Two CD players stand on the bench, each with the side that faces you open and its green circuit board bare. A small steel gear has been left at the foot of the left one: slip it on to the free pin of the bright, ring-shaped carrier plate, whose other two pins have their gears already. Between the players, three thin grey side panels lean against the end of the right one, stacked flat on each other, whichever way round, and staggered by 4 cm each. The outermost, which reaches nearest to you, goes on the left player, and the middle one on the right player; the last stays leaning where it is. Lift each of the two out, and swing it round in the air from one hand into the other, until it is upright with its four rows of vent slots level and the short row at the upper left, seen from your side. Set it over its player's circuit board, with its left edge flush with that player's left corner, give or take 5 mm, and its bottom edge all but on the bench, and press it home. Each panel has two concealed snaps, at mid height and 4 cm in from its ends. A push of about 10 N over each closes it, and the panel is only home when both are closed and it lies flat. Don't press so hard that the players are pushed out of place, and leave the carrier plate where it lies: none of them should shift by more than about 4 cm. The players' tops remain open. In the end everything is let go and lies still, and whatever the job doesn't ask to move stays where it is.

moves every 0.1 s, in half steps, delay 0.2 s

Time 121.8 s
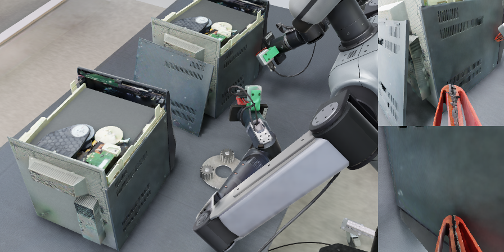C543 R557724581440568543446426540000 L531712506478508597597513521000

R468476525509500510500
R468476525509500510500
R476482516507498508540 L500500500500498500540
R482488510506498506540 L500500500500498500540
R487490506504498505540 L501498502500500500540
R485484507504498507540 L503498501500500500540
R480478509507498508540 L503498501500500500540
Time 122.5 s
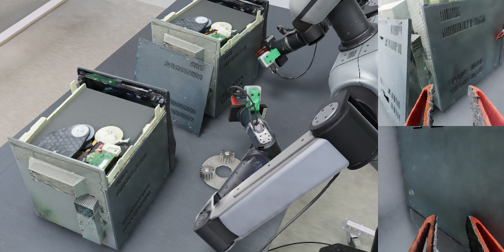C543 R559727580443571542443429542033 L530712506477508597597514522036

R482466508510496512540 L500500500500500500536
R482452508513496515525 L498500501500500500519
R482444510514496517512 L500500500500500500507
R488448508513498515500
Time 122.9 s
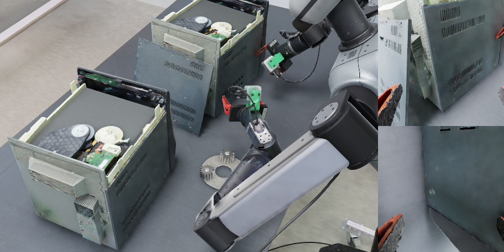C543 R563730576446574539441433545085 L530712505477508597597514522089

R494456506510498512500
R501466504507500508500
R504480505504500505500
R508484504
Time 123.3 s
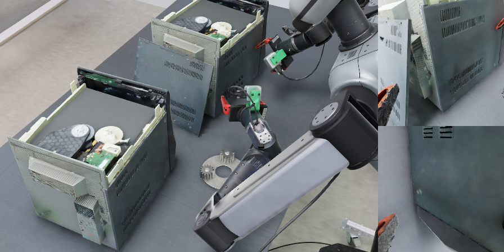C543 R562723575440569541444427540093 L530712505477508597597514522093

R511486501
R510484499
R510484499
R509484501
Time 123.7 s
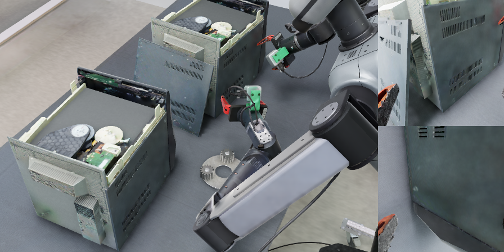C543 R563721575439567542445426539093 L530712505477508597597514522093

R509486501
R507488502
R507490502
R507490502
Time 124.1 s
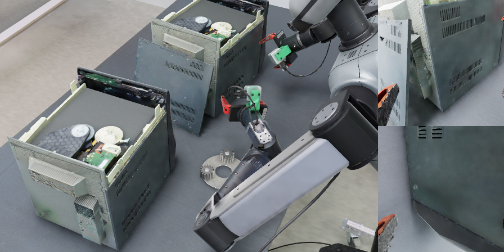C543 R565719574438567542446426539093 L530712505477508597597514522093

R507490502
R508492504
R506492505
R505492503
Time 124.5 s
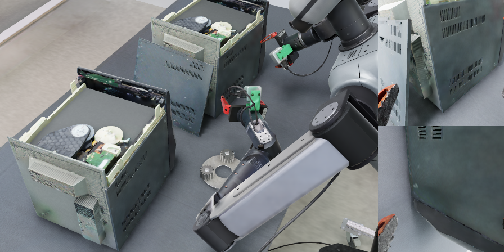C543 R565717573438567542446426539093 L530712505477508597597514522093

R505492503
R505494503
R505494503
R505494503
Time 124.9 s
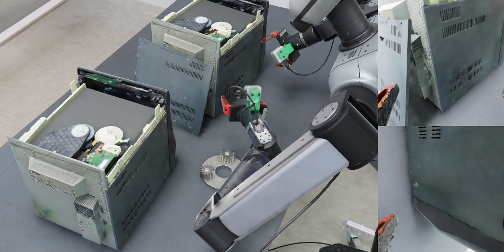C543 R566716573438567542446426539093 L530712505477508597597514522093

R503492503
R504492505
R505492503
R505494503
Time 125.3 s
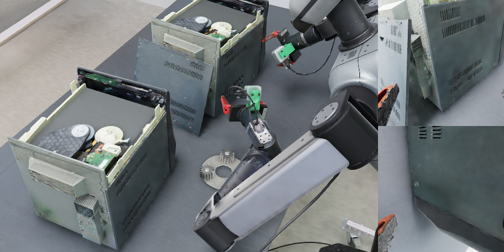C543 R567716572438567542446426539093 L530712505477508597597514522093

R505494503
R504494505
R504496505
R502496506
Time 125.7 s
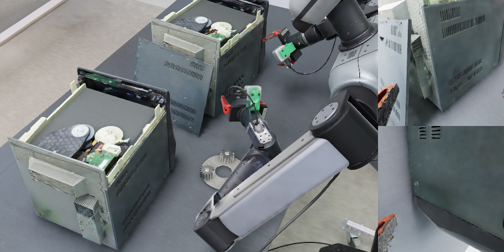C543 R567715572438567542446426539093 L530712505477508597597514522093

R501498504
R501498504
R501498504
hold
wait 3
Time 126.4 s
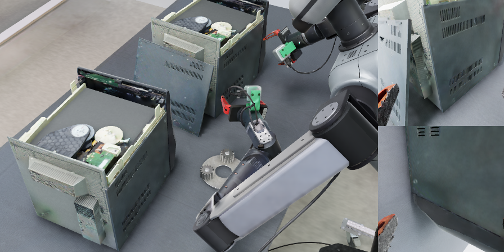C543 R567714573439567542446426539093 L530712505477508597597514522093

hold
hold
hold
hold
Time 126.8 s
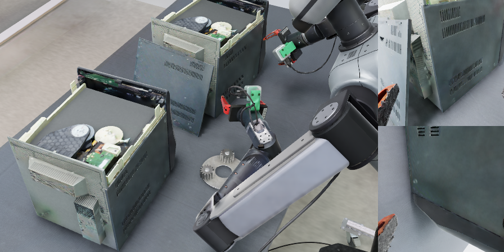C543 R567714573439567542446426539093 L530712505477508597597514522093

hold
hold
hold
hold
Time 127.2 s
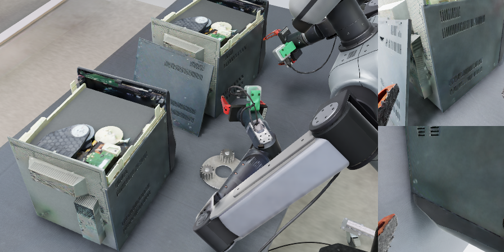C543 R567714573439567542446426539093 L530712505477508597597514522093

hold
hold
hold
hold
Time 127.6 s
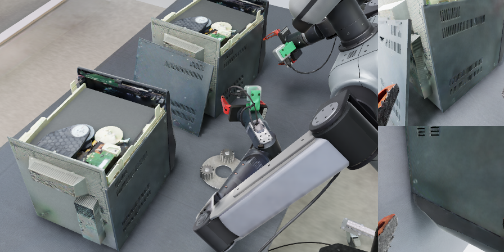C543 R567714573439567542446426539093 L530712505477508597597514522093

done
